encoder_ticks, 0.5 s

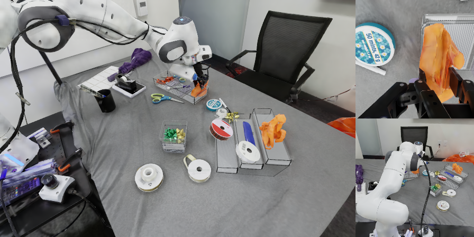R joints -11 59 3 -67 5 142 -24, 821 -120 86, 27 4 -96, -16 99 0, 36. Camera 301 -730 599, 38 63 -68, 81 -58 -8
1921,2724,2078,1289,2102,3662,1772,36

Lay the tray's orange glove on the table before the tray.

1921,2671,2077,1266,2101,3631,1776,0
